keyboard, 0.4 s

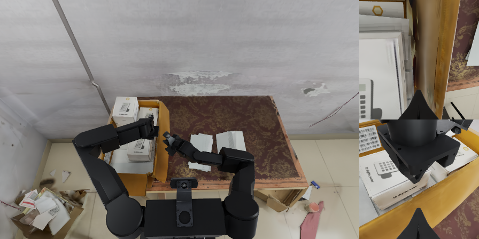R -60 1017 520, -67 54 52, 57 -8 82, 0. L -131 1068 568, 14 99 2, 99 -14 -4, 0. Camera 1309, 2 83 55, 100 -2 0

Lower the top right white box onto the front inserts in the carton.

R> d15 r3 w7 e2 j3 L> f3 s1
